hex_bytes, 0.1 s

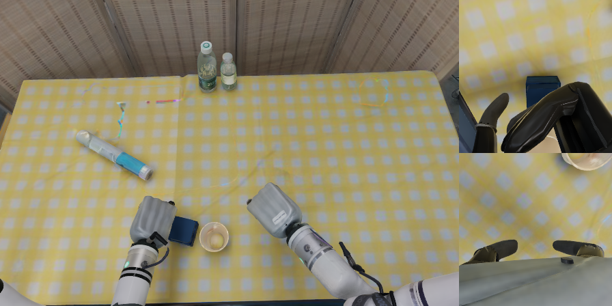R 90 727 156, 0 100 0, -73 0 68, 43, tips -15 96 123, -25 131 136, -30 87 92, -42 91 72, -59 88 68. L -176 759 137, 0 100 0, 25 0 97, 65, tips 8 82 130, 24 136 140, 32 81 94, 39 80 74, 53 87 60. Camera 872, -1 92 40, 100 1 0

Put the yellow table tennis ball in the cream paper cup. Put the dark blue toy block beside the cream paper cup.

8008008008008008008688008008008008008008008008008008008008008008008207FA7F2800800800510800800800800800800800800800800800800800800800
